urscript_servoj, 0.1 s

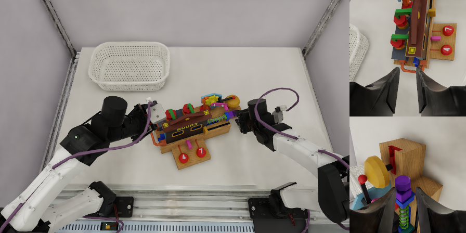R joints 21 72 35 -7 15 90, 328 -187 92, 73 1 -68, -66 -25 -71, 33. L joints -38 49 58 -41 13 27, 201 125 257, 52 -69 -50, -85 -44 -28, 26. Camera -182 46 958, 50 1 -86, 1 -100 -1
servoj([0.3633, 1.2586, 0.6086, -0.1187, 0.2633, 1.5774]) # right
rq_move(163) # right
servoj([-0.6603, 0.8478, 1.0177, -0.7151, 0.2249, 0.4793]) # left
rq_move(181) # left

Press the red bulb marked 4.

servoj([0.4135, 1.1351, 0.6199, -0.3058, 0.3293, 1.6296]) # right
servoj([-0.8940, 0.8910, 0.9406, -0.7001, 0.1373, 0.6339]) # left
rq_move(209) # left
